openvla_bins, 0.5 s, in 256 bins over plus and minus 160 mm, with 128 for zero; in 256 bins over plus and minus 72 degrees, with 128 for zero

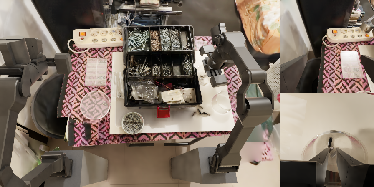R 300 -90 904, -2 37 93, 20 91 -36, 12. L -308 -126 679, -1 -49 87, 100 0 1, 86. Camera 848, 1 -36 -93

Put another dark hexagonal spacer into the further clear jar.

121 173 47 132 122 95 68 128 128 128 128 128 128 255
